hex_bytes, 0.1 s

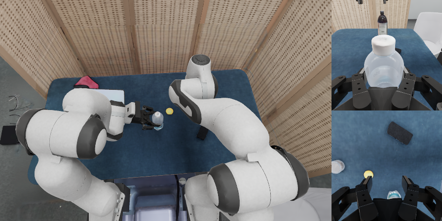R 140 887 502, -1 100 -1, 6 -1 -100, 56. L -21 990 458, 90 42 6, 7 0 -100, 56. Camera 1149, 2 89 46, 100 -2 0

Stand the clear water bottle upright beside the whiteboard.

8B780A80B8008008005657B085C76E800800800CF4
